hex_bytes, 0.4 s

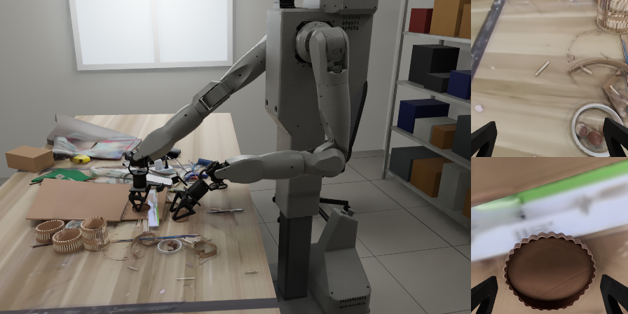R -415 846 1709, -3 100 1, -6 1 -100, 87. L -217 715 1375, -72 63 -29, -24 18 96, 89. Base. Camera 890, 0 34 94, 100 0 0

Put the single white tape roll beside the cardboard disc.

8108307F67EE8057F207E8058007FC800800800032800800800
